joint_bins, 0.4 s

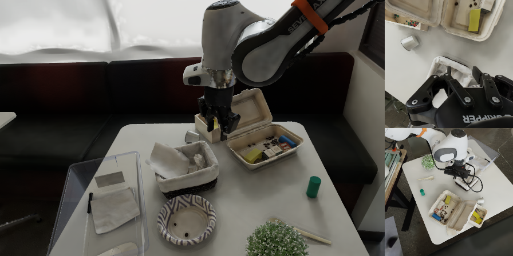R joints -43 34 44 -114 -39 139 -55, 623 -15 162, 9 -4 -100, -98 18 -10, 52. Camera 275 467 581, 56 -61 -56, -77 -64 -8

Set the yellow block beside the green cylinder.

111 129 129 126 134 125 99 150
